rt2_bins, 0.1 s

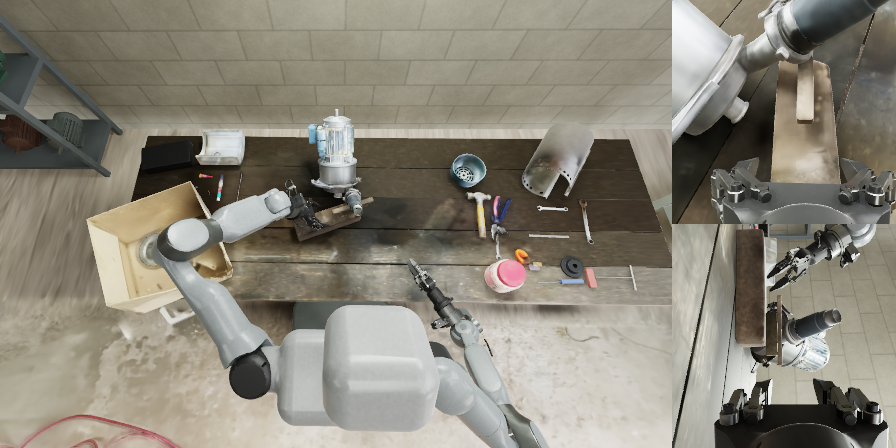R 339 -246 119, 82 57 2, -1 -1 100, 46. L 538 83 83, 22 -53 -82, -93 -36 -1, 89. Camera 66 13 1278, 34 2 -94, 1 -100 -1

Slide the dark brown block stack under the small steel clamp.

0 128 128 128 128 128 128 124 126 135 142 128 128 128 0
